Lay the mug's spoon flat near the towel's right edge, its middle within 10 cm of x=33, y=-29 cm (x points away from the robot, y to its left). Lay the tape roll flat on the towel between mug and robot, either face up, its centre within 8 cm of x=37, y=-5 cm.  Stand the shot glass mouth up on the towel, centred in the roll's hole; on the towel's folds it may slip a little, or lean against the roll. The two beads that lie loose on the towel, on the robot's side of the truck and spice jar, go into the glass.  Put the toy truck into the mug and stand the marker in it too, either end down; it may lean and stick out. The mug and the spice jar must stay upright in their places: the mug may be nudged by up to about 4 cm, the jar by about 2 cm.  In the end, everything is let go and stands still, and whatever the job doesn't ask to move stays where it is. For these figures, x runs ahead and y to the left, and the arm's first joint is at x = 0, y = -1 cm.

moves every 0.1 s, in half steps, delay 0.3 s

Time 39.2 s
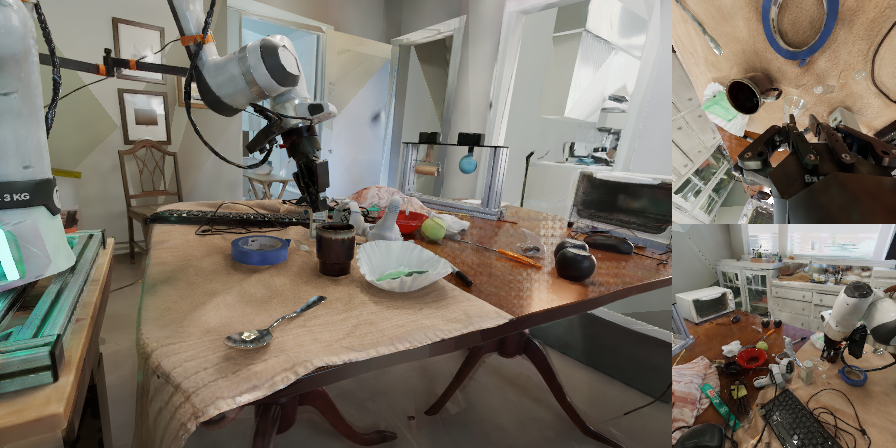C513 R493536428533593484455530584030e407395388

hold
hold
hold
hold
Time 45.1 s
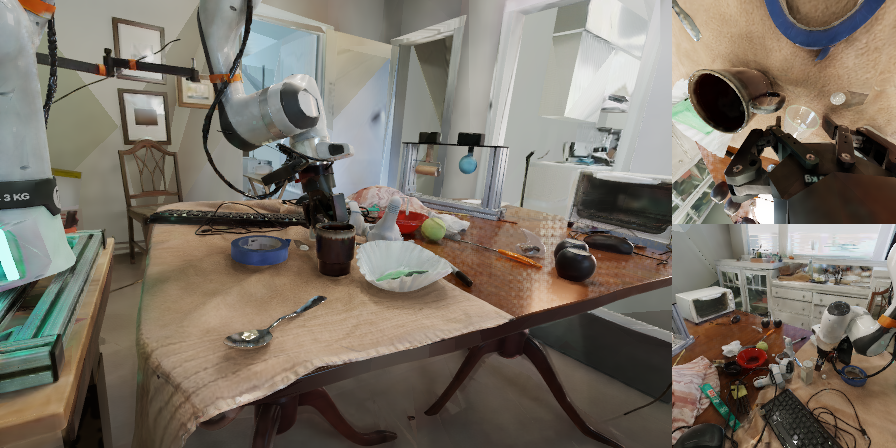C513 R500555425525595482448529581071e421405398

R500498500500500500460
R500500500500500500460
R500500500500500500460
R500500500500500500460
R500500500500500500460
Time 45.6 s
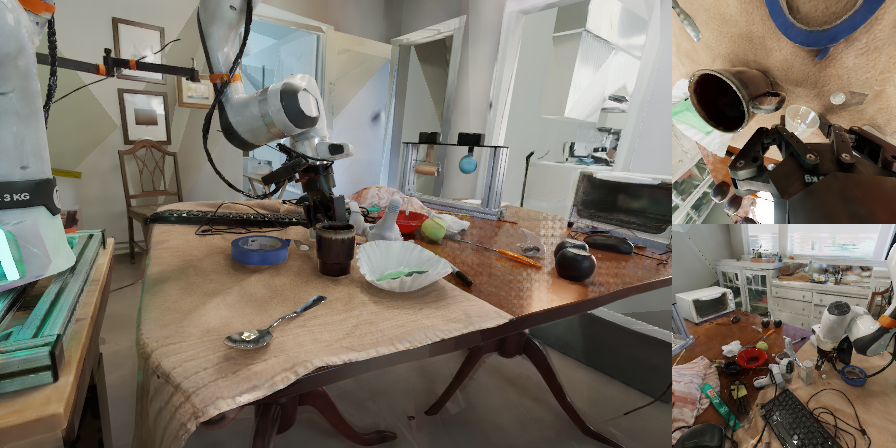C513 R500555425525595482448529581057e421405398

R500500500500500500460
hold
hold
hold
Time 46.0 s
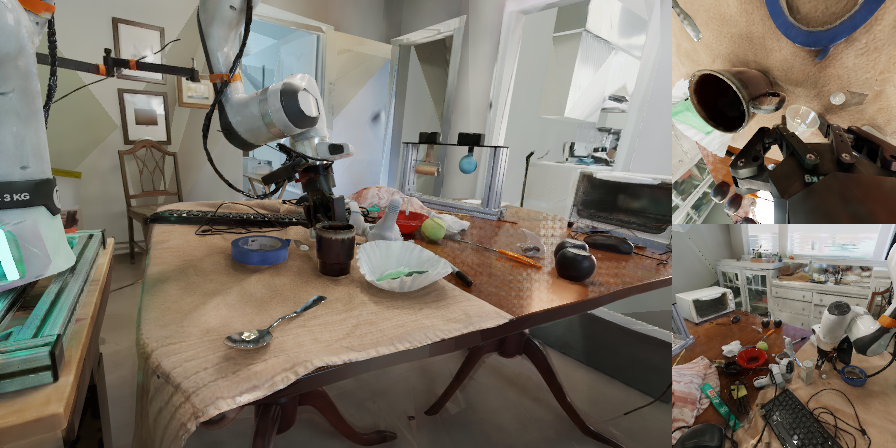C513 R500555425525595482448529581055e421404398

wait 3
R494468501
R487436505
R479400508498500501490
R468374509498498504490
R452372501484486516490
R436380489471474529490
R429414479459462541490
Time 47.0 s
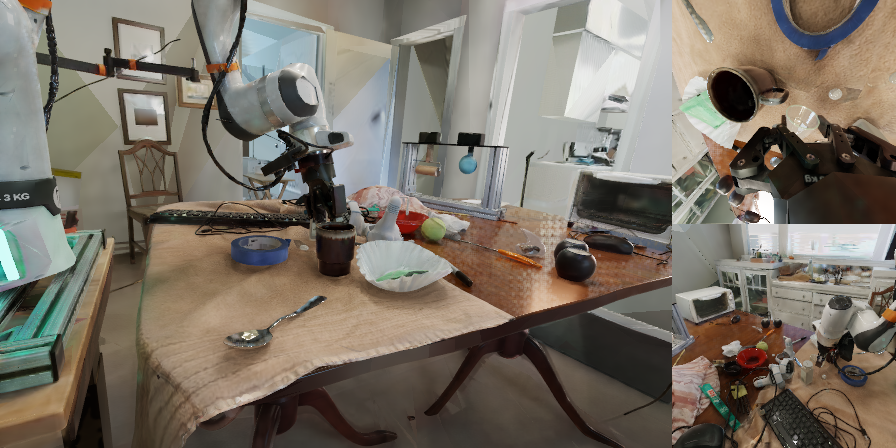C513 R500547425526595481448530580055e417401395

R432444475451456547490
R442468476448452549490
R448480479446450550490
R452484482446450553490
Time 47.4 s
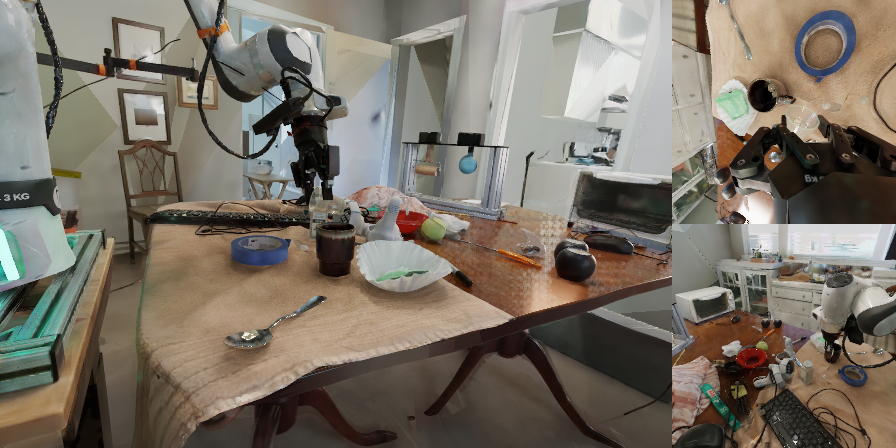C513 R491530422518593467434536566055e406395388

R458486483443450552490
R463488485443450552490
R468488484442448551490
R469488483442448551490
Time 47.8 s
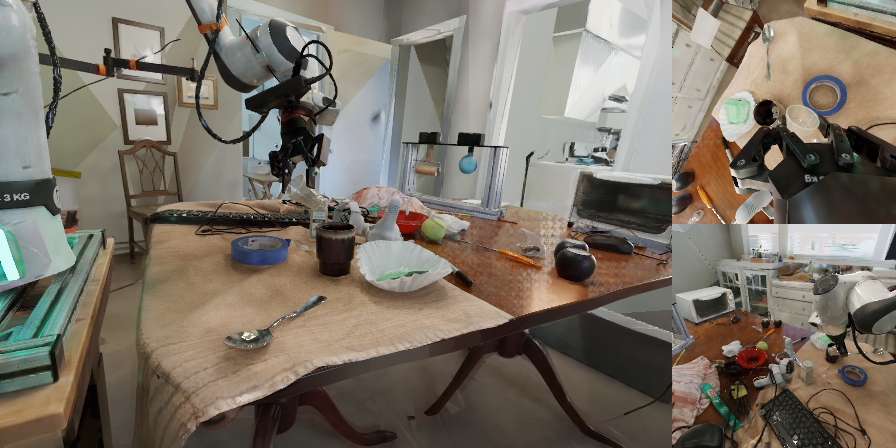C513 R481524415508583444412532536055e404395390

R466488483441448549490
R466488483441448549490
R465488484442448551490
R466524485446454546490
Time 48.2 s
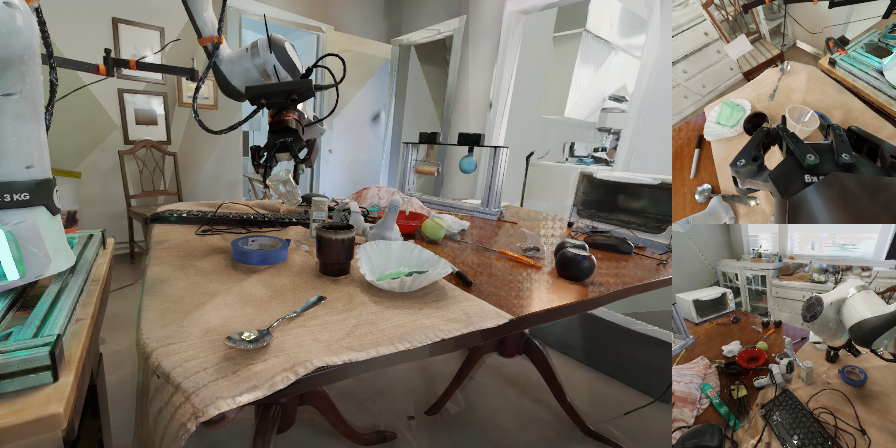C513 R473520408508560421401512499055e406398398

R466562485451458543490
R476592491466472532490
R487608498478484522490
R499582505489492513490
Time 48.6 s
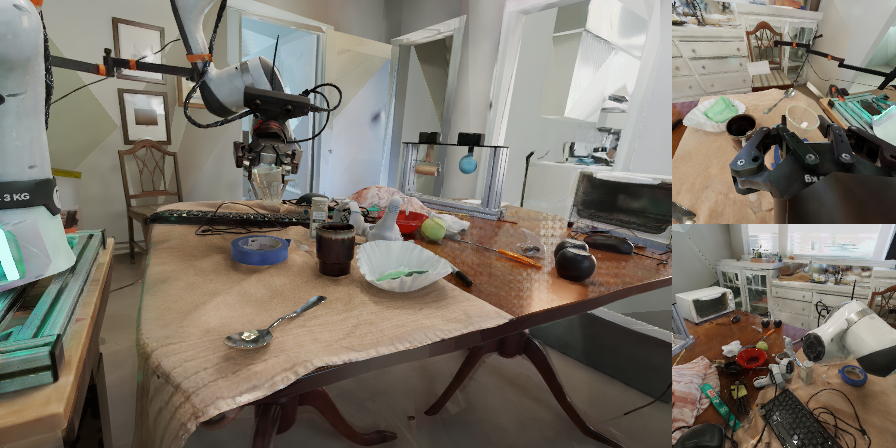C513 R468518405517541410403489477055e408401404

R505556513497498506490
R507534519
R508524521
R507520519
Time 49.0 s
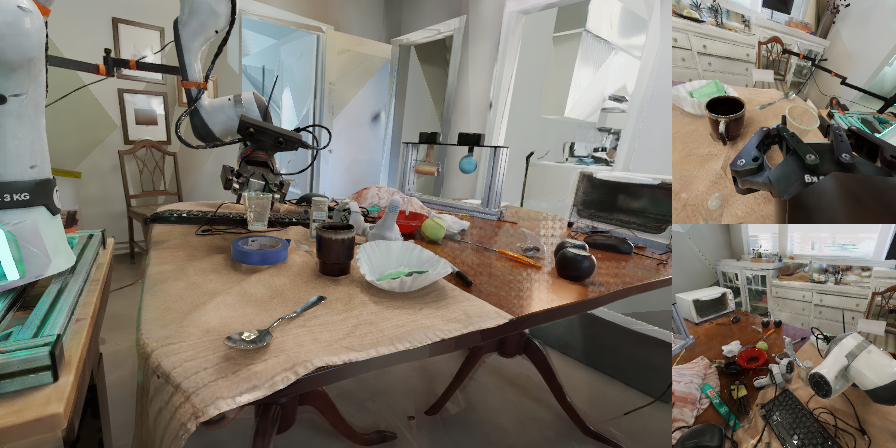C513 R465529401522530407408476470055e413407412

R505520516
R501520513
R498518508
R496514505
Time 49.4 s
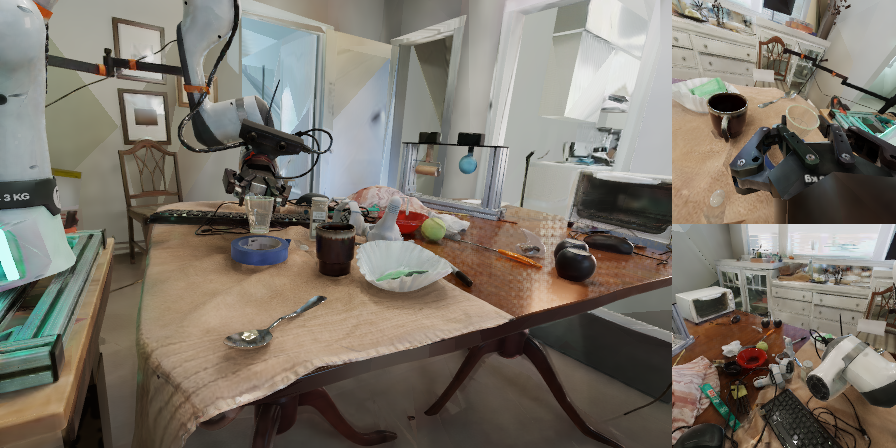C513 R466530403522530407408476470055e414409414

R497508502
R497502499
hold
R495498499
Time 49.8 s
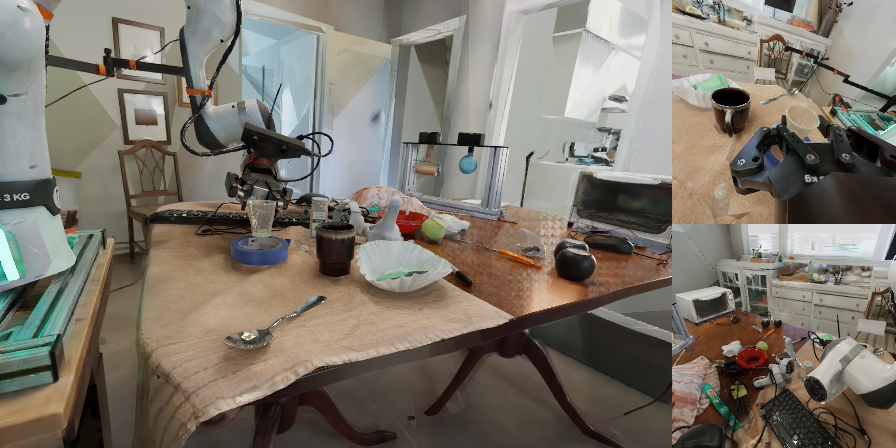C513 R466533404522531408408475470055e415410415

R495498499
R495498499
R495498499
R495498499
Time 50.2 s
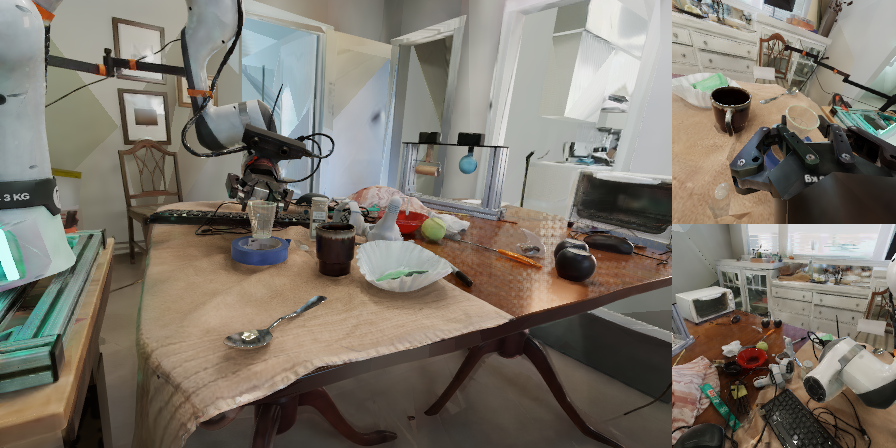C513 R466533404522531407408475470055e415410415

R496498498
R497498499
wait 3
R499518498
R499540498
R499554498501498502490
R498564497
R501558497
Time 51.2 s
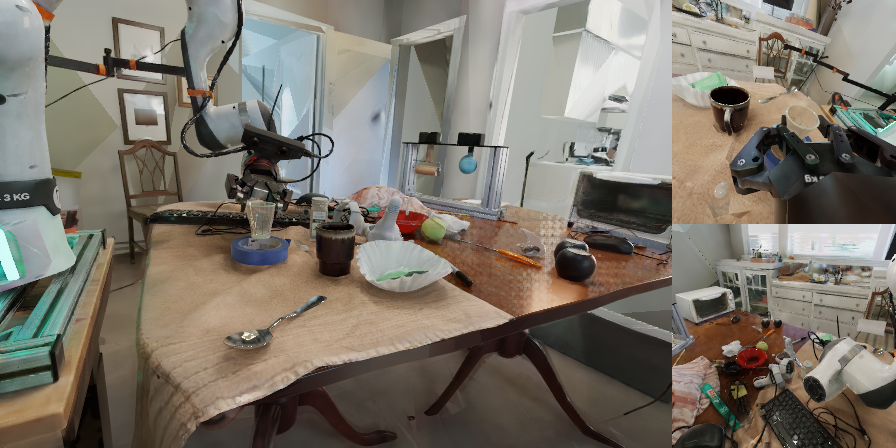C513 R466534404521532408408476470055e415411415

R505550497
R512536500
R515524502
R515514502
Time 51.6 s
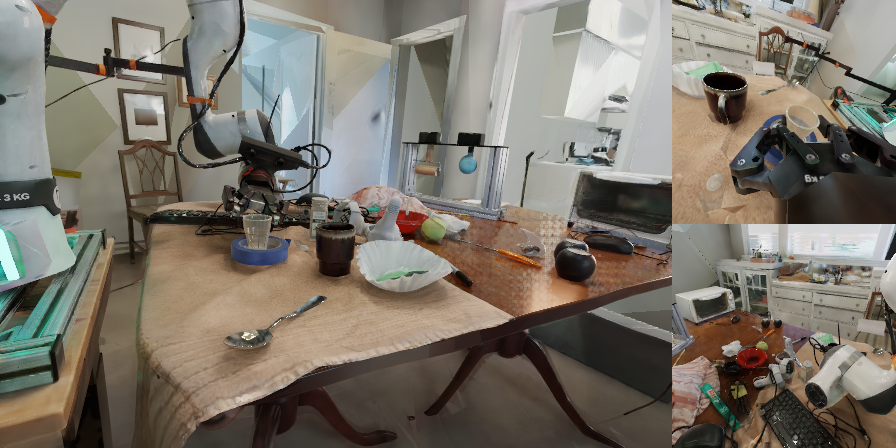C513 R464541404521533408408475470055e417413417

R515510502
R514510501
R513510499
R511508498
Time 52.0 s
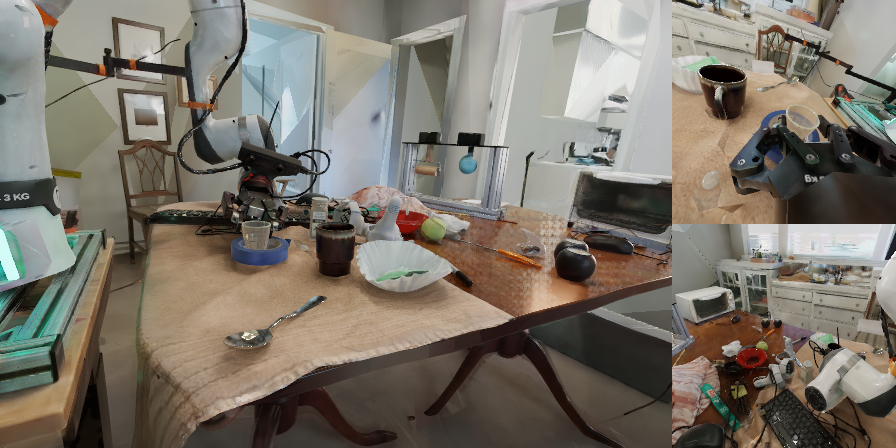C513 R464543404521533408408475470055e418415418

R511504498
R507500500
R504496500
R500496500
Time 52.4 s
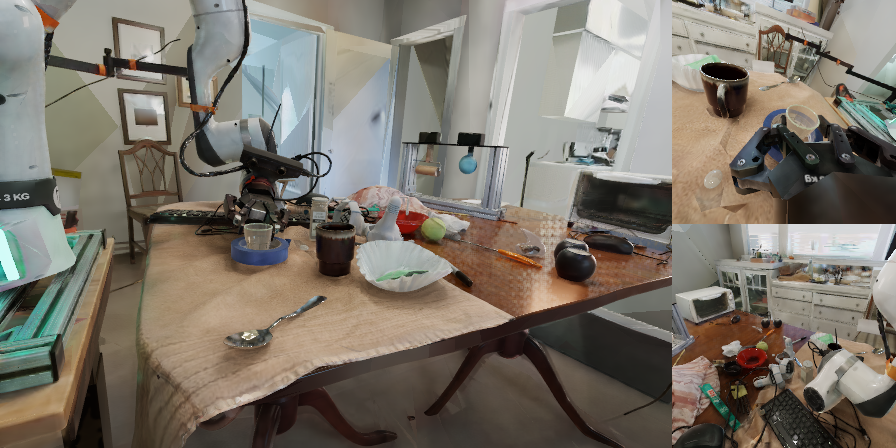C513 R465544404521533408408475470055e419416419

R500496500
R500496500
R500496500
R497496499
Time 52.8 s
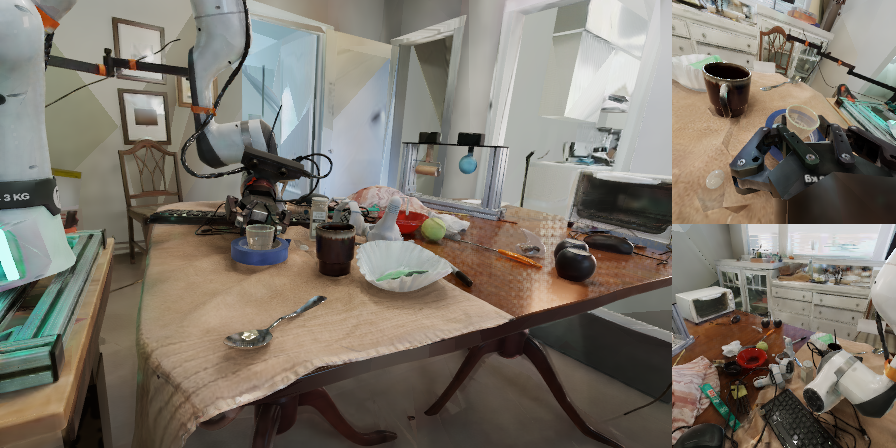C513 R466545404522532408408475470055e420417420

R497496499
R497496499
R497496499
R497496499
R497496499
R497496499
R497496499
R499496498
R499496498
R499496498
R499496498
R499496498500502500514
R499498498500502500513
R499498498500502500513
R497500499500500500508
R496502500
R496504500
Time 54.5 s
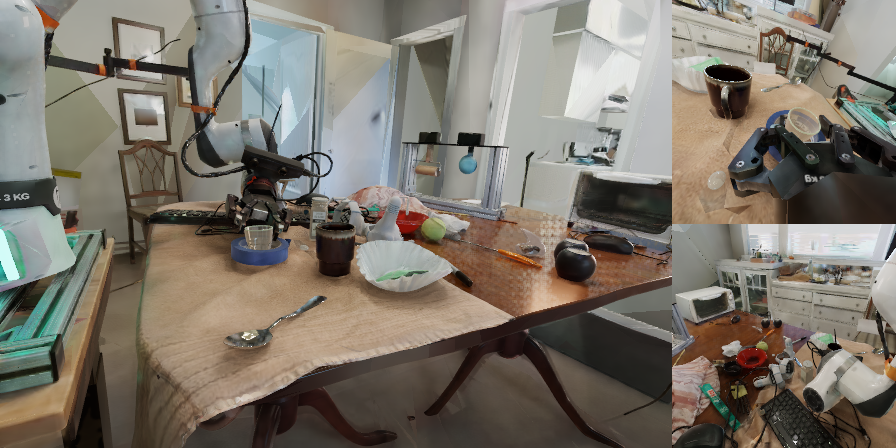C513 R466544404522532408408475470064e419417420

R497504499
hold
hold
hold
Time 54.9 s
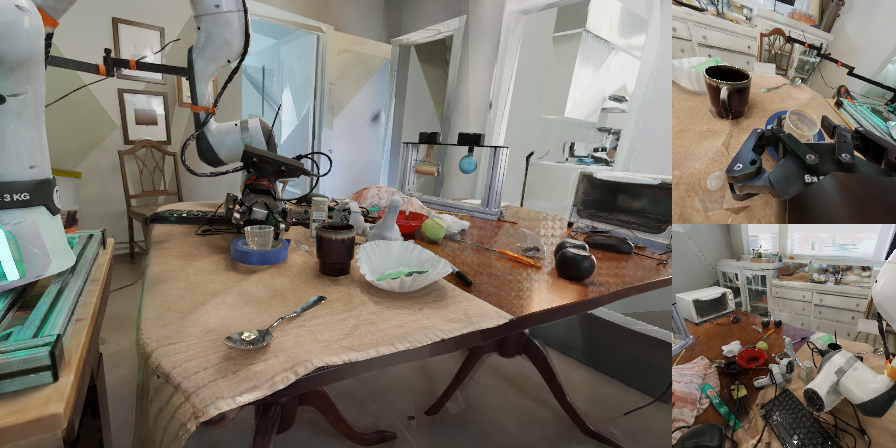C513 R466544404522532408408475470068e419416419

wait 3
R499470505
R497438511
R499398522508502502500
R498368532513500506500
R510398545538500513500
R523440554560498518500
R534492554579498523500
R542526552586496523500
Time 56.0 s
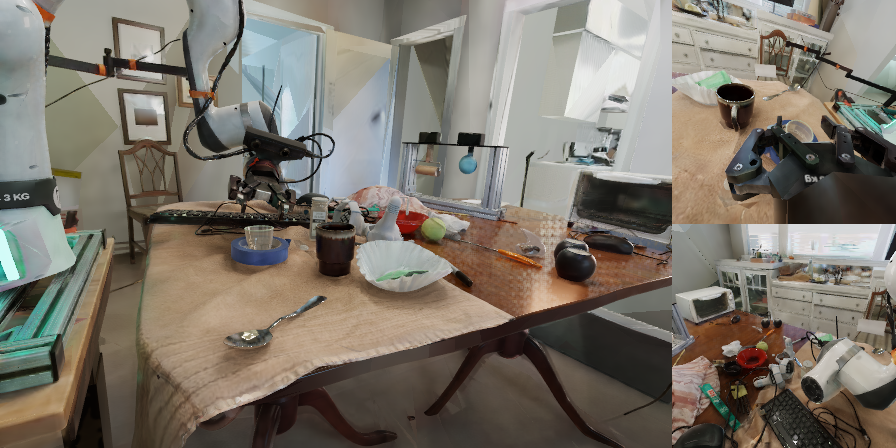C513 R467533408522535409407478469068e415410414

R545544548587496525500
R544550551586496523500
R544552555586494523500
R546550559587494521500
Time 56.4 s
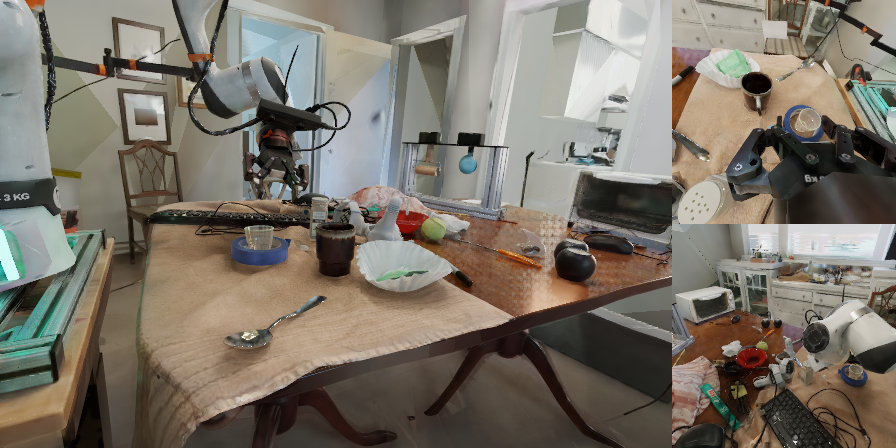C513 R473531418518568429409484461068e409399400

R543542553576492518500
R538536545565492512500
R525522530542492508500
R512514521524494505500
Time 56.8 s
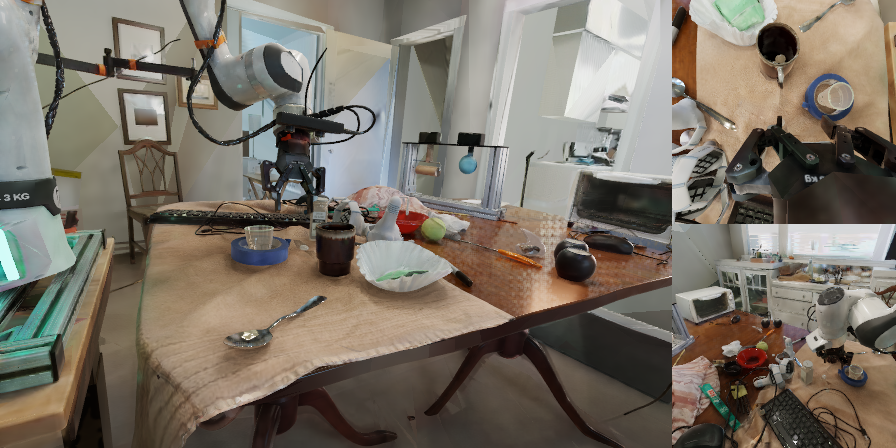C513 R480539427509594467410494456068e409397391

R503510517511494503500
R500508516506492503500
R501508513504492502500
R502508508504494502500
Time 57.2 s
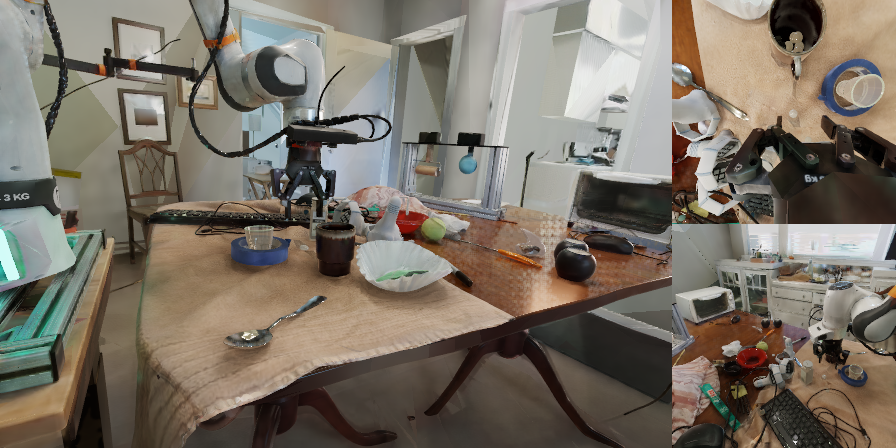C513 R484542430506599488410500455068e411397388

R503508505
R504506502
R504504502
R504502502
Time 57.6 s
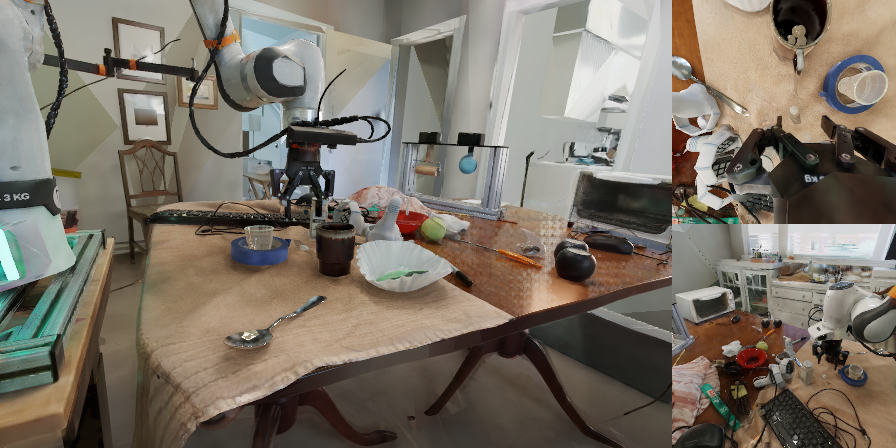C513 R484542431506599490411500454068e411397389

R504500502
R504498502
R504498502
hold
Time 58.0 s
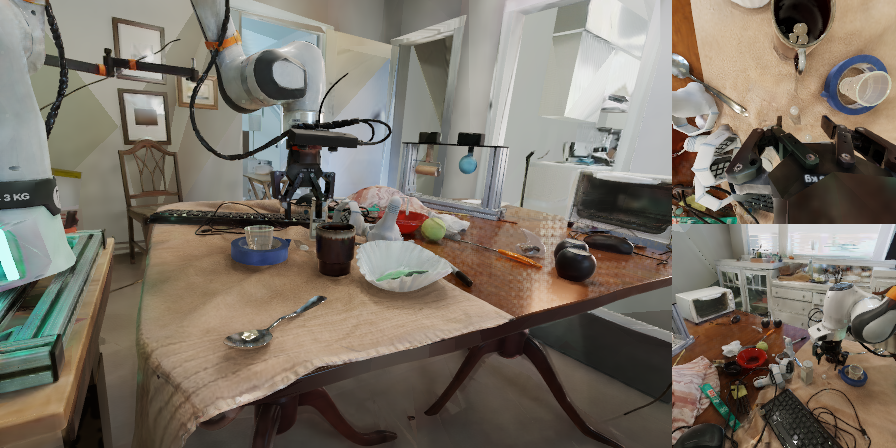C513 R484543431505599491412500453068e411397389

hold
hold
hold
hold
R501522497498500501461
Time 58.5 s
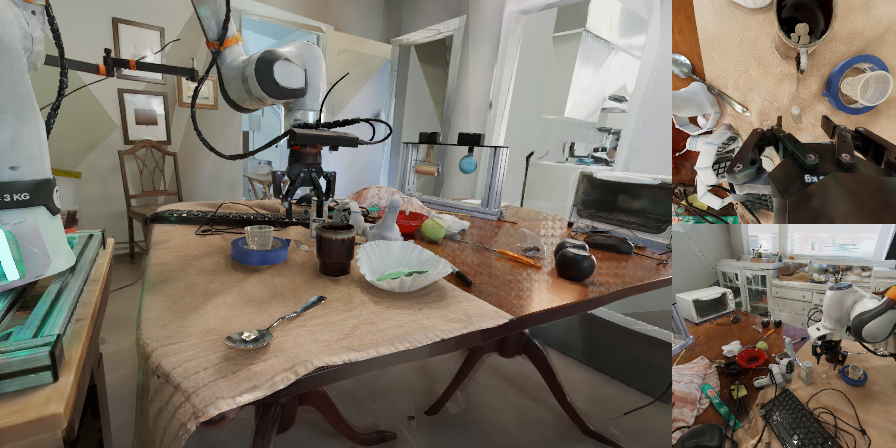C513 R484543431505599491412501453068e412397389

R502544496498500501461
R504560495500500500464
R508568493499500498473
R511560491498500497483
R513550490498500497493
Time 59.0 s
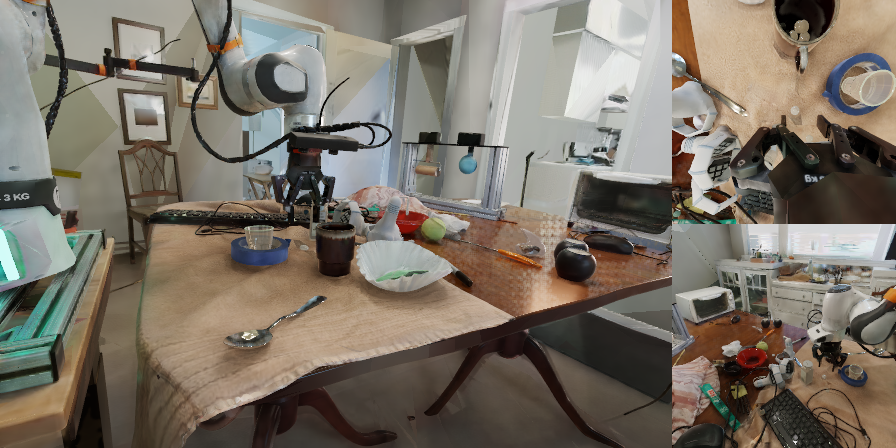C513 R484546431504599491412499453051e414398390

R514534492
R512524493
R512518493497500495500
R512516493497500495500
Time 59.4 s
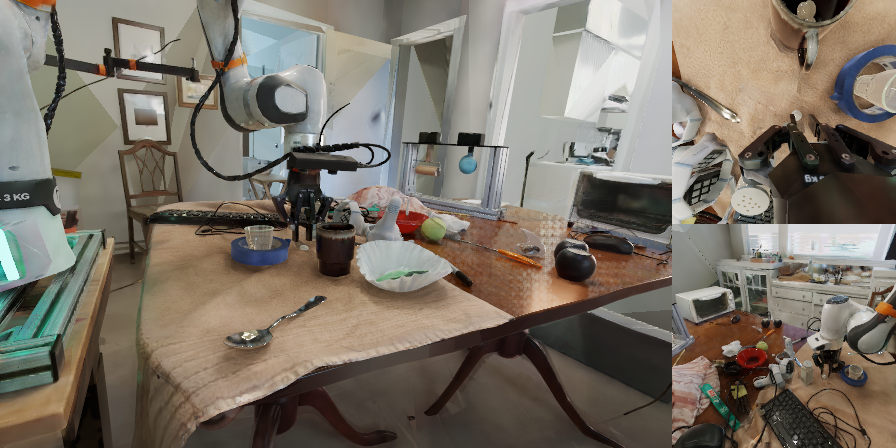C513 R484555431503600492412499452029e419402392

R510518494497502495500
R510520494497502495500
R508516493497502495500
R506514494497502495500
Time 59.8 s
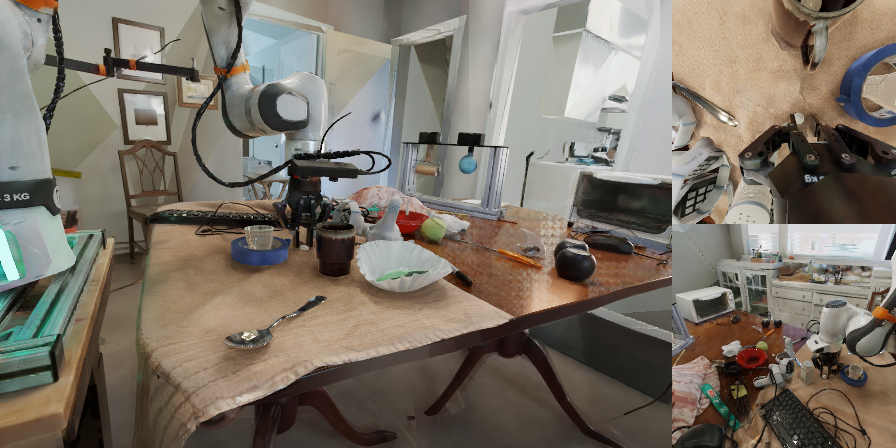C513 R484557431503600492412498452028e422404394

R503512494497500495500
R501512495
R501512495
R500512493
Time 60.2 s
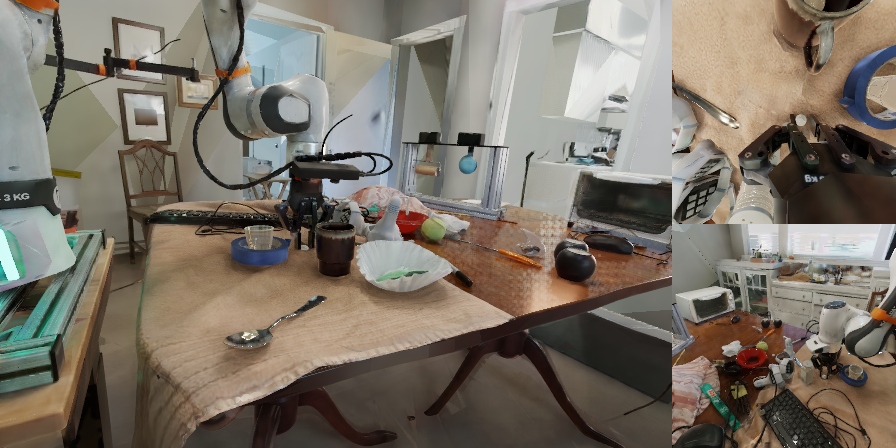C513 R485558431503600492412499452029e422404394

R499512494
R499512494
R498512492
R498512492498502497472
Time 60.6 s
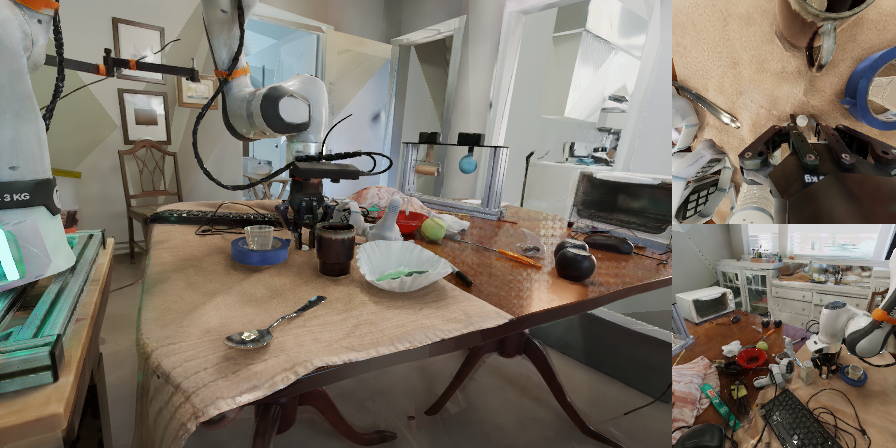C513 R485558431504600491412500452029e423404394

R496512493498502497471
R496512493497502499474
R494510494497502499482
R494510494497502499482
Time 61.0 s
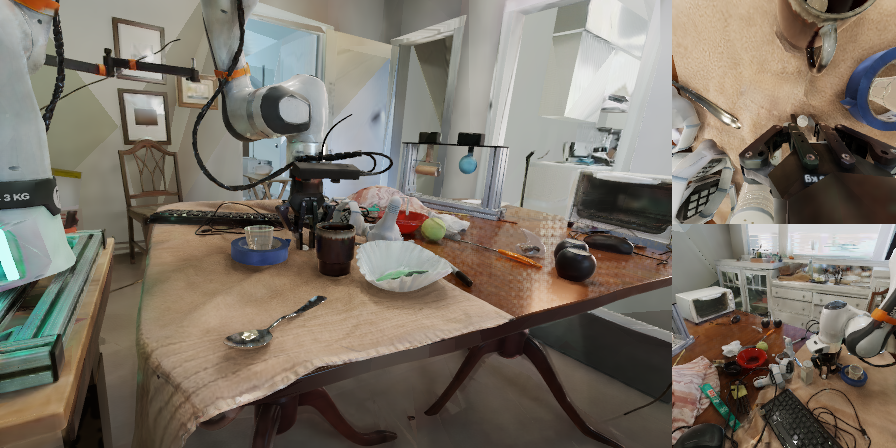C513 R486558431505600492412500452022e423404394

R494510494497500499482
R494510494
R494510494
R494510494
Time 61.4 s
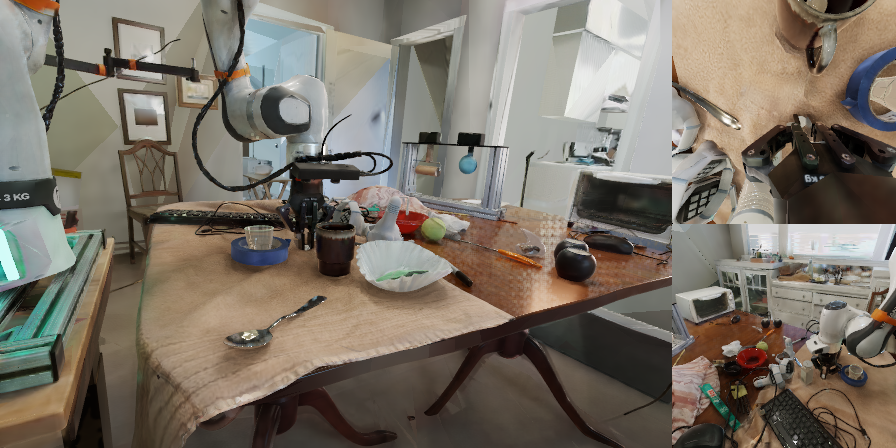C513 R486558431505600491412500452018e423404394

R494510494
R494510494
R494510494
R492478491
R488446488
R484404481
R476366475
R449358449503504501490
R423366425505506501490
R396408394508508502490
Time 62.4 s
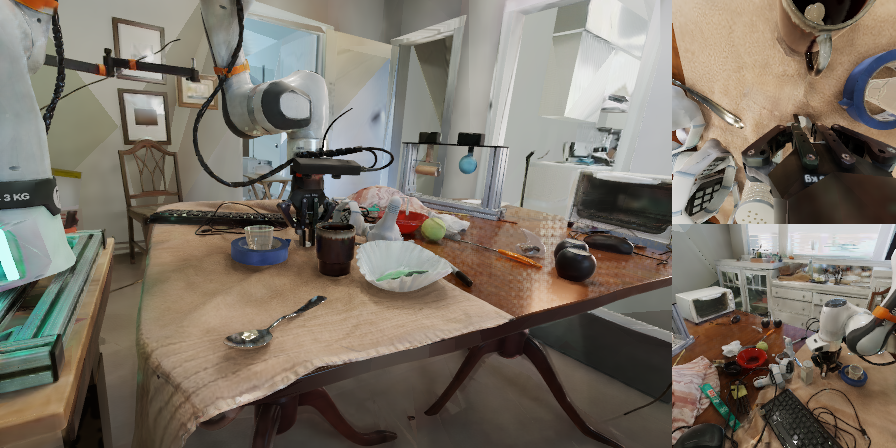C513 R487554430505599491412500453018e420402392

R377446378508510502490
R380474383508508502490
R394486400512508500490
R429486435510504497490
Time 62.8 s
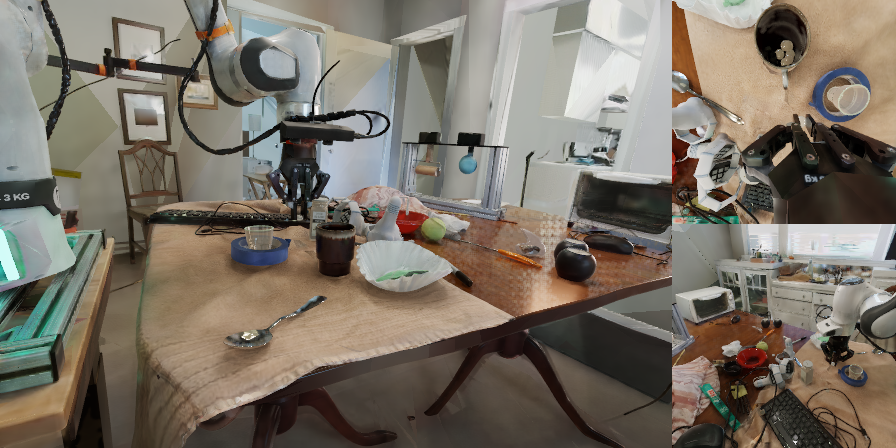C513 R480540421505600492410501457018e405394384

R458484464507502496490
R477482485505498497490
R490482494505498497490
R494484497
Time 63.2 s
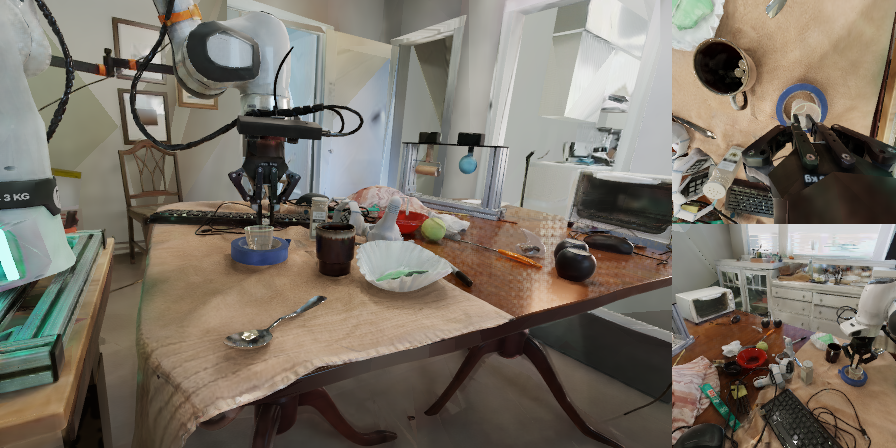C513 R467539408503600494408501461018e393390377

R494486497
R492486495
R495490496
R497492495
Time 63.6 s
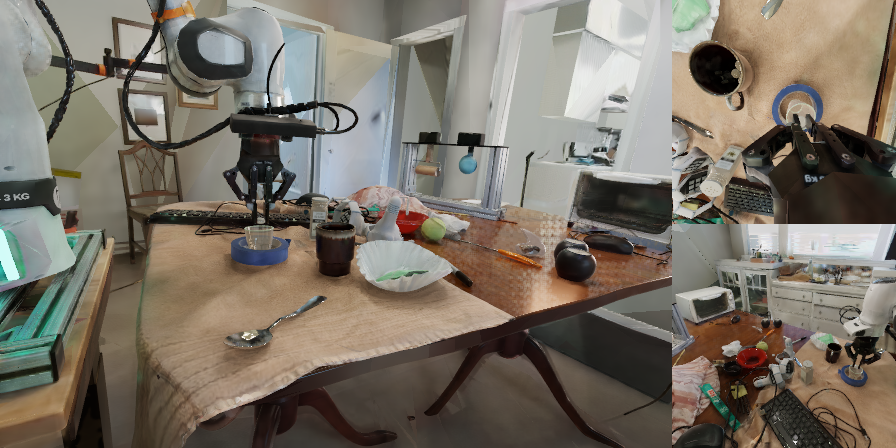C513 R466539407504600495408502461018e391390375

R499498498
R502500499
R502502499
hold
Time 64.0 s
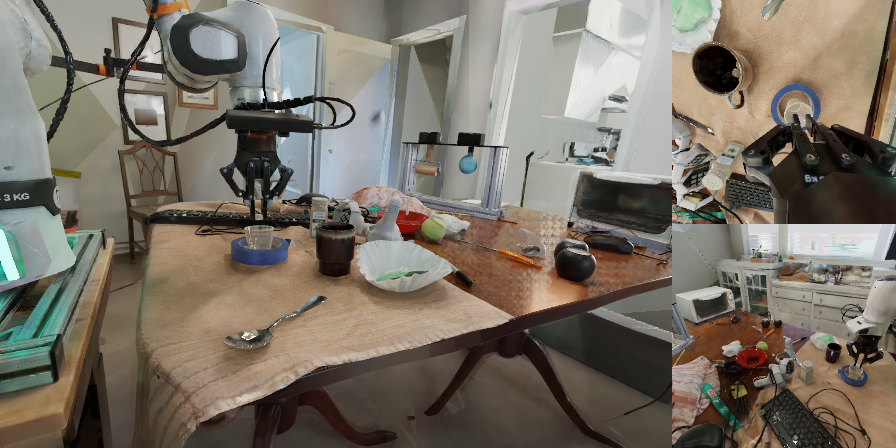C513 R465537407505600497408503460018e388389374

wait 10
R504500502
hold
hold
hold
hold
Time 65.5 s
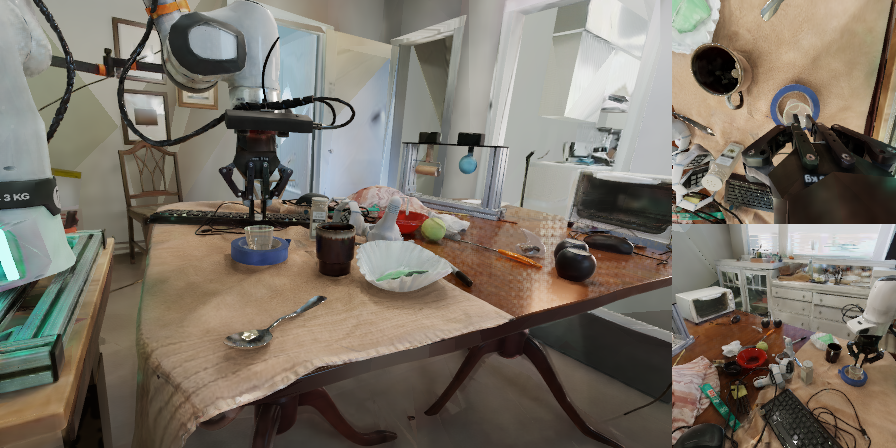C513 R465537406505600497408503460018e388389374

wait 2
R498510501
R498520501497500499490
R501526502
R501528502
R503528501
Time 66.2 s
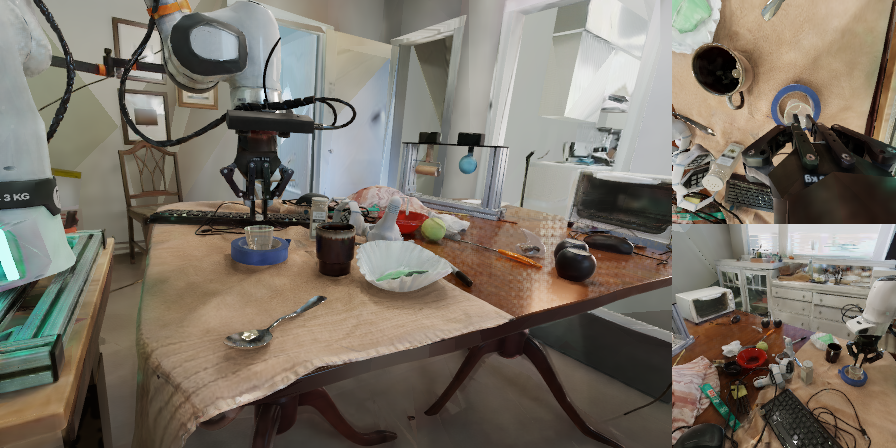C513 R465537407504600497408503460018e389389374

R504526500
R504518500
R505510501
R505504501
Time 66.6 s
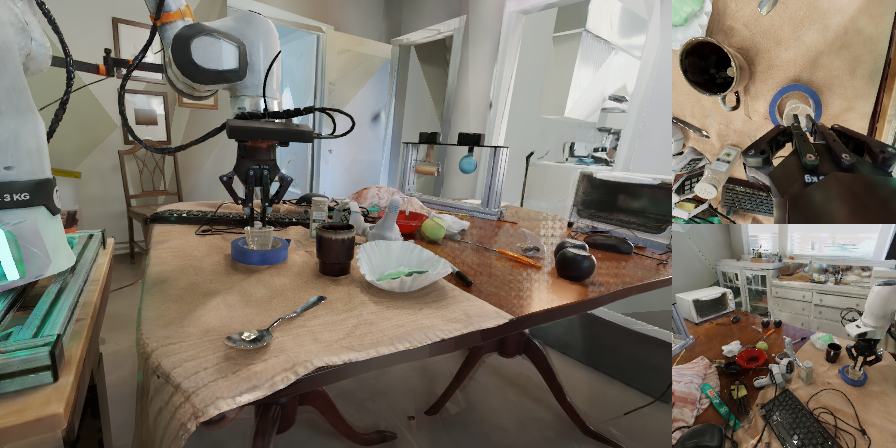C513 R464541407503600497408502460018e392390376

R505500501
R504500502
hold
hold
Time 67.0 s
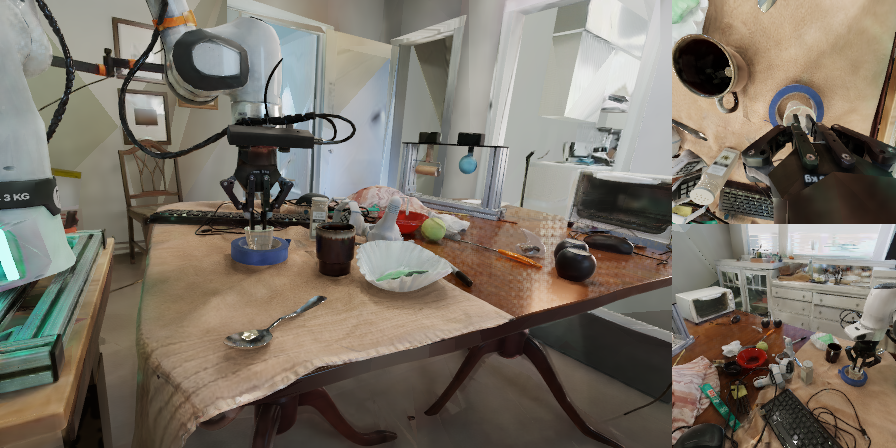C513 R465543407503600497408502460018e394390377

hold
hold
hold
R499500498498500501514
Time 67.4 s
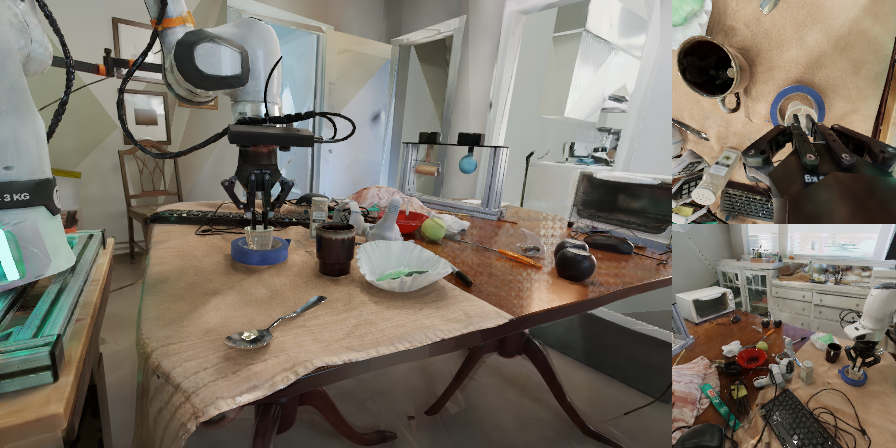C513 R465543407505600496408503460018e394390377

hold
hold
R499500498500500500495
R491506493499500503488
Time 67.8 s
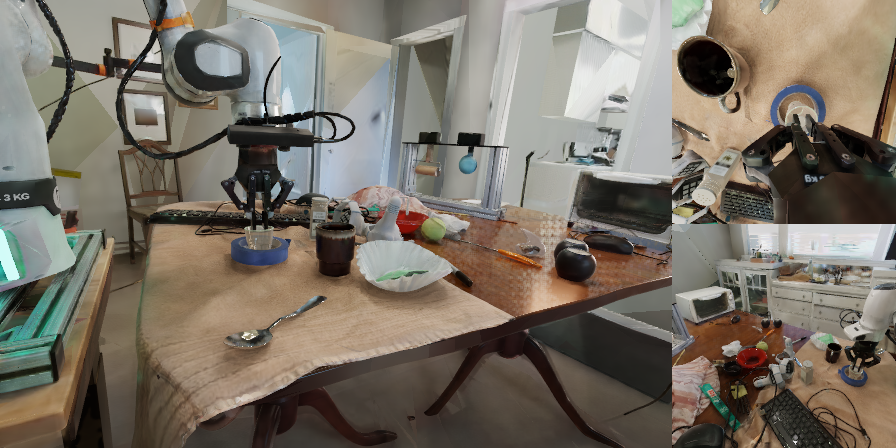C513 R465543407505600495408503460021e395390377

R491506493499500503491
R495502496
hold
hold
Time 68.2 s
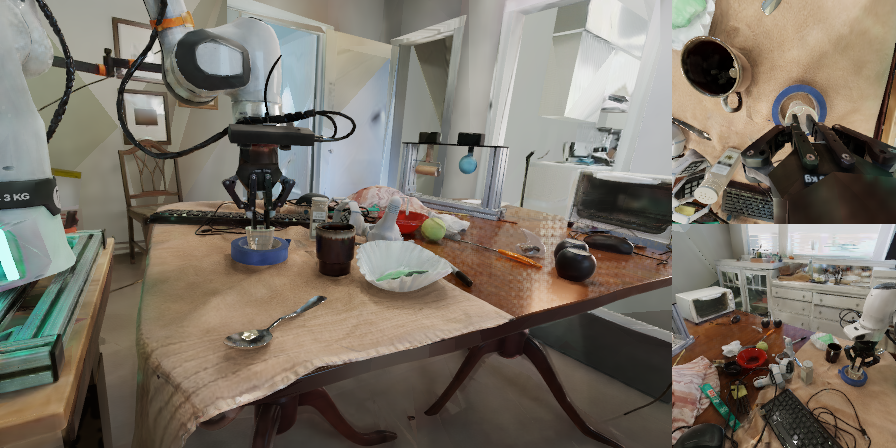C513 R466543407505600495408503461020e395390377

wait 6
R498474501
R497452502
R499446533501488502500
R502448566502478503500
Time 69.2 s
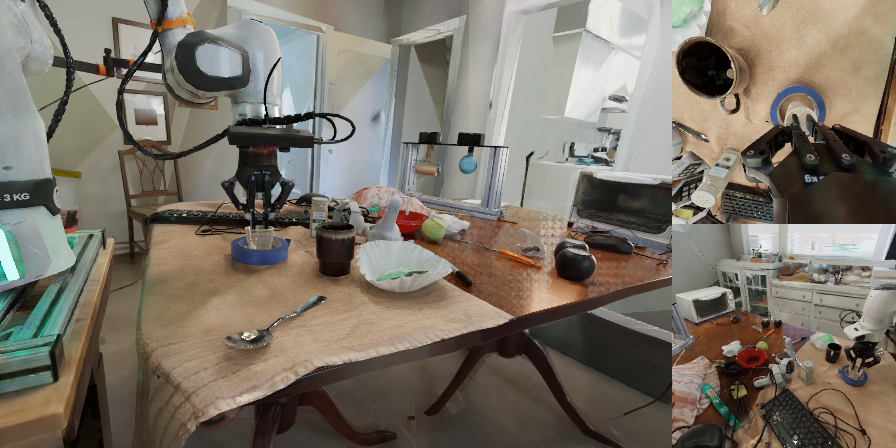C513 R465543407505600495408502461020e394390377

R509478609503464505500
R513508636504456507500
R517534650503452510500
R521552653503450512500
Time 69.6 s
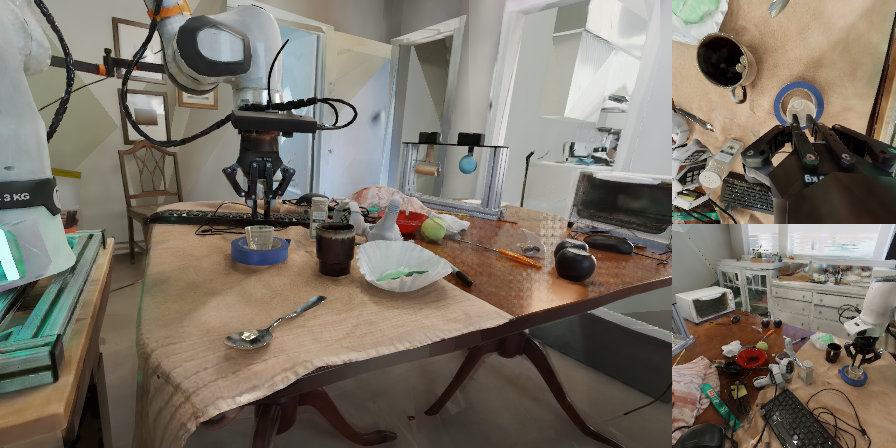C513 R466537410506600495411503454020e390390376

R523556633503458512500
R522554615503466512500
R518544578503478510500
R511532549502488508500
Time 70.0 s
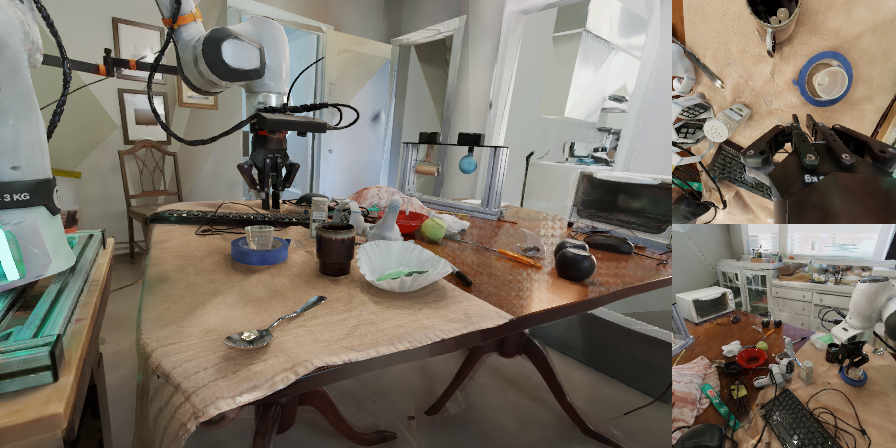C513 R467537430505600498425503434020e395391381

R506520529501496506500
R502514522
R499510522
R498510520
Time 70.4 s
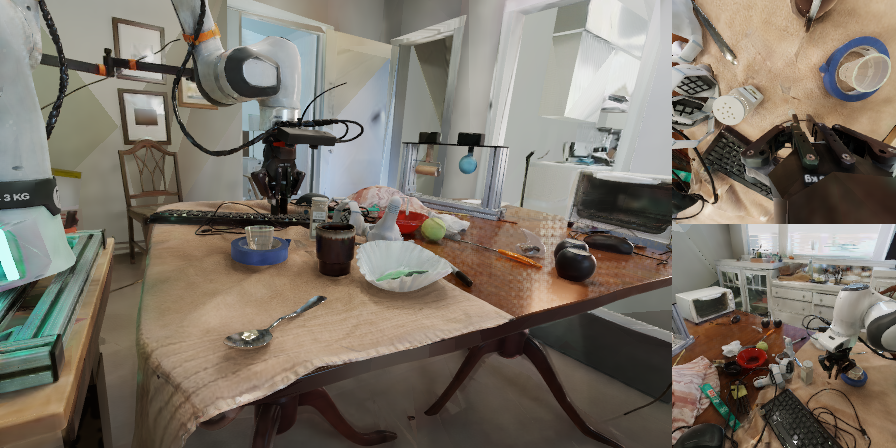C513 R469542439503600499433501426020e404394387

R496510516
R497510511
R499506505
hold
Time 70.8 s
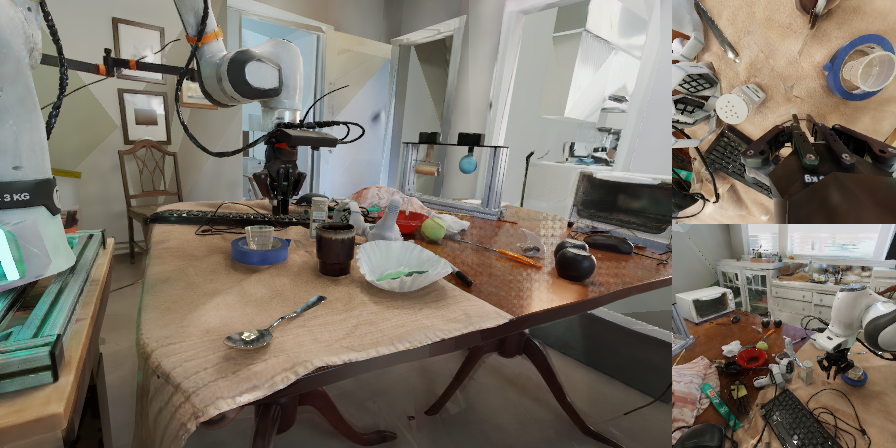C513 R470542440502600499433501425020e405395388

hold
hold
hold
hold
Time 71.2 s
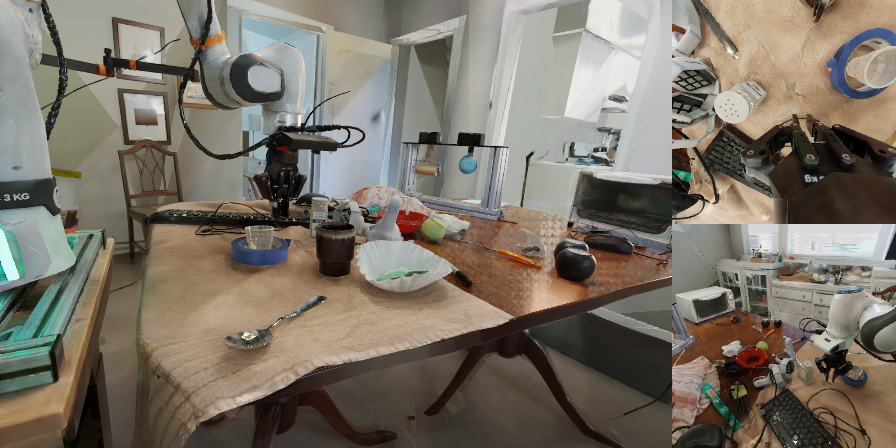C513 R469543442500600499433500425020e407395389

hold
hold
hold
hold
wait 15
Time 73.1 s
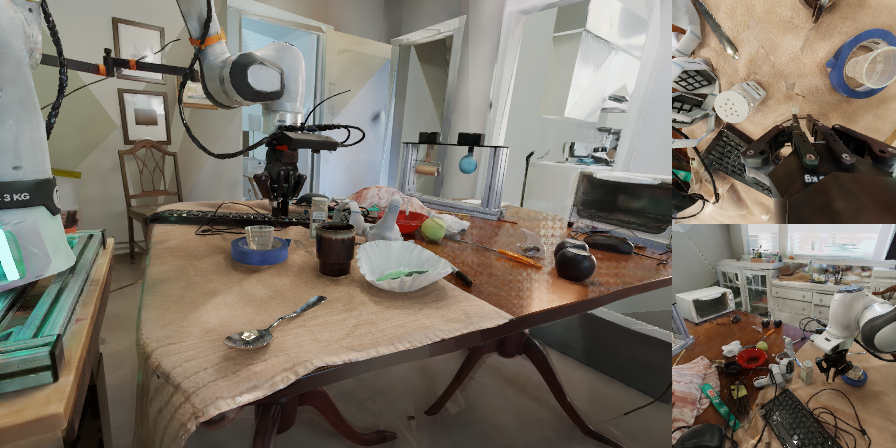C513 R469543441500600499433500426020e406395389

R503522501502492499509
R503544498502482499509
R504562500502482499507
R508574502502486499500
R513572502502492499500
R517564501
R520550502
